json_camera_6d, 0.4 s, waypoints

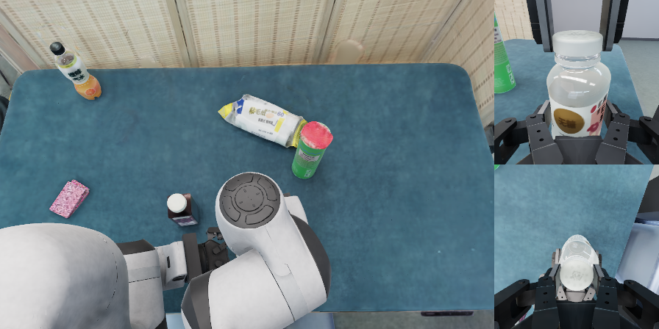R 10 165 678, 2 38 92, 25 89 -38, 37. L 7 200 759, 93 -7 36, 21 90 -39, 58. Camera 875, -2 -39 -92
{"right": {"position": [0.010, 0.165, 0.678], "rotation": [0.968, -0.239, 0.077, 0.250, 0.891, -0.378], "gripper": 0.037}, "left": {"position": [0.007, 0.200, 0.759], "rotation": [0.294, -0.436, -0.851, 0.211, 0.898, -0.387], "gripper": 0.058}}

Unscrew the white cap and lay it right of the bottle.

{"right": {"position": [0.009, 0.164, 0.677], "rotation": [0.564, -0.765, 0.311, 0.826, 0.514, -0.233], "gripper": 0.000}, "left": {"position": [0.007, 0.199, 0.759], "rotation": [0.292, -0.436, -0.851, 0.212, 0.897, -0.387], "gripper": 0.049}}
